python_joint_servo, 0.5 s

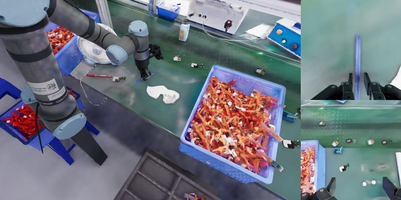R joints -72 -54 -112 -78 82 15, 373 -535 409, 46 0 -89, 2 -100 1, 88. L joints -98 -100 -131 -34 91 20, 420 284 21, 9 0 -100, -47 -88 -4, 25. Camera -88 -82 698, 48 30 -82, 54 -84 0
right.servo_j([-1.255, -0.935, -1.960, -1.360, 1.427, 0.260])
right.gripper.move(0.088)
left.servo_j([-1.716, -1.745, -2.285, -0.600, 1.586, 0.342])
left.gripper.move(0.025)

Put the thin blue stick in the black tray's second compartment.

left.servo_j([-1.716, -1.745, -2.284, -0.602, 1.586, 0.342])
left.gripper.move(0.000)
